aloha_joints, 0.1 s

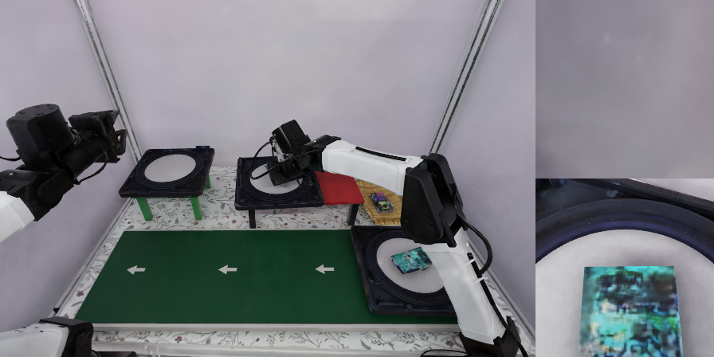R joints 42 131 119 -35 13 13, 473 -14 172, 65 30 -70, 41 -91 0, 49. L joints -9 57 56 -1 -6 -91, 359 354 404, 100 -7 -2, 2 0 100, 41. Camera -200 -4 667, 80 3 -60, 2 -100 -2
[-0.156, 0.999, 0.984, -0.010, -0.096, -1.582, 0.47, 0.739, 2.282, 2.081, -0.604, 0.219, 0.222, 0.56]

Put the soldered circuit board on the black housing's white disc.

[-0.156, 0.999, 0.984, -0.010, -0.096, -1.582, 0.47, 0.741, 2.272, 2.072, -0.616, 0.217, 0.223, 0.48]
